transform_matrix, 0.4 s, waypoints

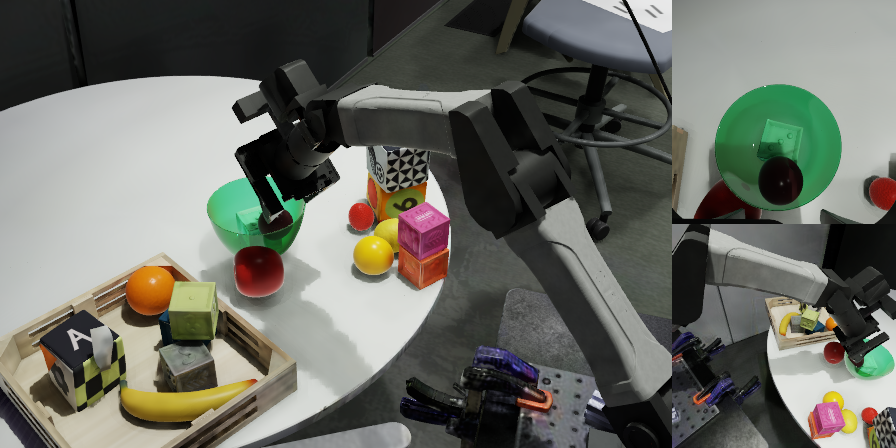R 515 -305 124, 53 -39 -76, -55 -84 5, 66. Camera 165 562 822, 24 -75 -62, -95 -30 0
matrix: 0.652 -0.545 0.526 0.515 -0.386 -0.837 -0.388 -0.305 0.652 0.050 -0.757 0.124; gripper: 0.066

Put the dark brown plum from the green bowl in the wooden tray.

matrix: 0.633 -0.603 0.485 0.538 -0.418 -0.794 -0.442 -0.319 0.652 0.077 -0.755 0.097
